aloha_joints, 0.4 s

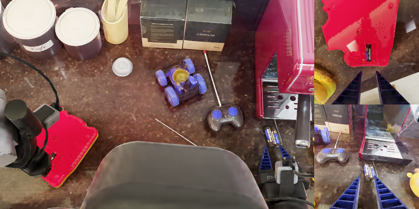R joints 43 -28 9 -132 26 9 -52, 293 -277 36, 94 7 -34, 12 -98 13, 32. L joints -65 97 -70 -144 82 71 50, 206 272 80, 1 0 -100, -47 -88 -1, 31. Camera 61 -13 931, 34 2 -94, 7 -100 0
[-1.137, 1.689, -1.228, -2.511, 1.439, 1.247, 0.874, 0.30, 0.753, -0.495, 0.165, -2.305, 0.451, 0.163, -0.913, 0.31]

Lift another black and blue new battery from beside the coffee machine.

[-1.137, 1.689, -1.228, -2.511, 1.439, 1.247, 0.874, 0.31, 0.739, -0.491, 0.171, -2.300, 0.445, 0.177, -0.918, 0.31]
